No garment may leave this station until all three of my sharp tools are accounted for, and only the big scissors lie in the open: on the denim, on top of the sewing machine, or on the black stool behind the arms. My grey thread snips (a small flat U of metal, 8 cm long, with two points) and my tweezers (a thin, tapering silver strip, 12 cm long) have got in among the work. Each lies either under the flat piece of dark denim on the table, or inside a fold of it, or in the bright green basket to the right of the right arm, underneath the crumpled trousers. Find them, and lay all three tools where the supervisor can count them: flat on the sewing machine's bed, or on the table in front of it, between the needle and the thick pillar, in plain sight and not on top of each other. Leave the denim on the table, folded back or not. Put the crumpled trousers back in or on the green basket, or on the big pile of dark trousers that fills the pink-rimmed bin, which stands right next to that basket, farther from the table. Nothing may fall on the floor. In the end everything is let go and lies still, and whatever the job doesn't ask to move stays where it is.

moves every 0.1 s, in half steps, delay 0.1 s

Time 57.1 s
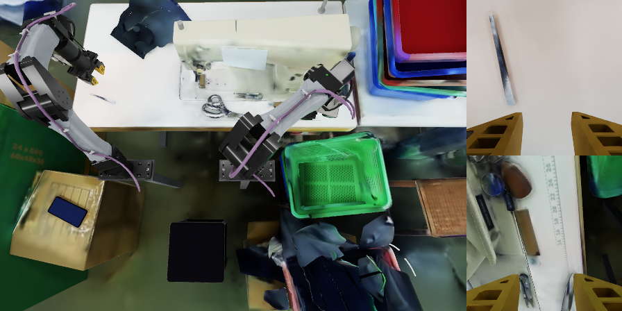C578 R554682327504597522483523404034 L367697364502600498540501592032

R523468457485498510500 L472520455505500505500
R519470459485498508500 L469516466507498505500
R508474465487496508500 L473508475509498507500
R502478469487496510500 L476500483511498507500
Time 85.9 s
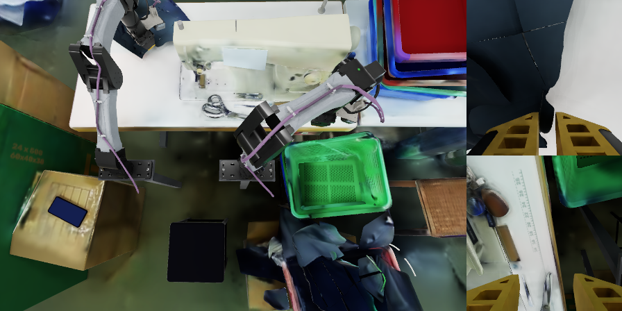C578 R563675318499600510482509402034 L410705405508600505567499425008

L498496502
L498496502
L498496502
L498496502
L498496502
L498498502
L498498502
L498496502
L498496502
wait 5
L491500479
L482502456
L473502433
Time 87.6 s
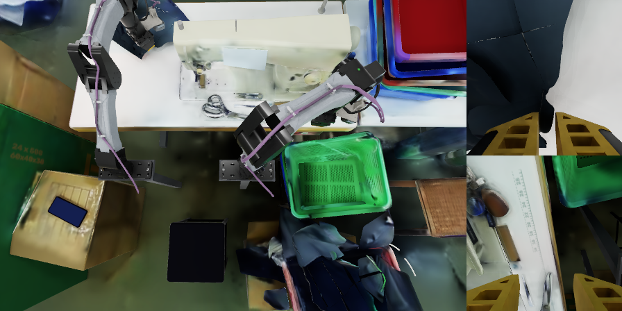C578 R563675318499600510482509402034 L409705402507600504567498426008

L470496435508500499493
L482498466512502498493
L484506468512504498493
L483514462510504499493
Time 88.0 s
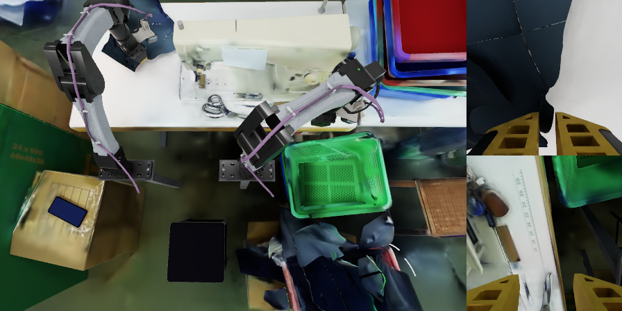C578 R563675318499600510482509402034 L404704390507600502568497427008

L488514465508504499493
L483510458504504501493
L482512454506504501493
L487514459504504501493
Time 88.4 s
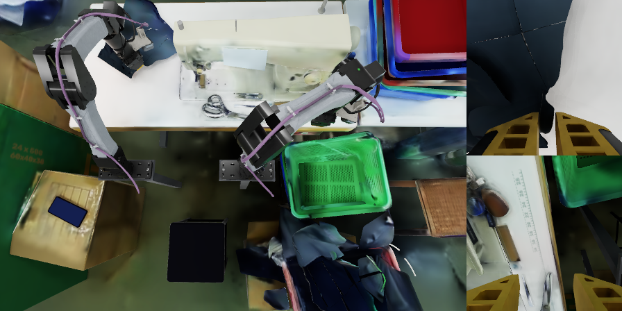C578 R563675318499600510482509402034 L400705382507600504568498427008

L481514448
L477516446502504504493
L482518454
L477518446501504504493
